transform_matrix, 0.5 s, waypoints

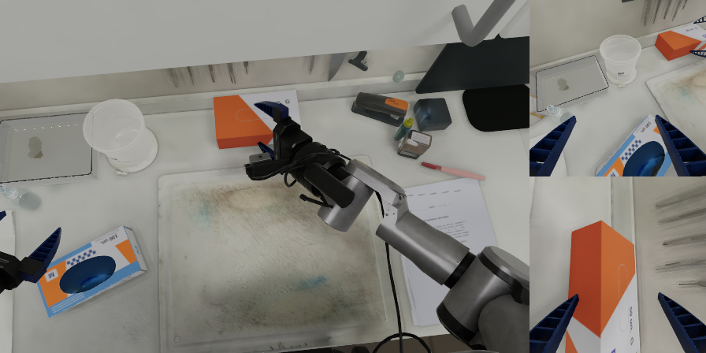R 559 -4 73, 74 51 -44, 51 0 86, 101. L 339 421 215, 74 -31 -59, -37 -93 1, 102. Camera 168 30 869, 32 -3 -95, -10 -99 0
right matrix: -0.441 0.513 0.736 0.559 0.858 -0.001 0.514 -0.004 0.264 0.858 -0.440 0.073; gripper: 0.101
left matrix: 0.554 -0.373 0.745 0.339 -0.212 -0.928 -0.307 0.421 0.805 0.012 -0.593 0.215; gripper: 0.102

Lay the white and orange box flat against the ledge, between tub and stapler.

right matrix: -0.441 0.510 0.739 0.551 0.859 -0.001 0.513 -0.009 0.262 0.860 -0.437 0.080; gripper: 0.102
left matrix: 0.558 -0.413 0.720 0.331 -0.265 -0.911 -0.316 0.419 0.786 -0.014 -0.618 0.208; gripper: 0.061
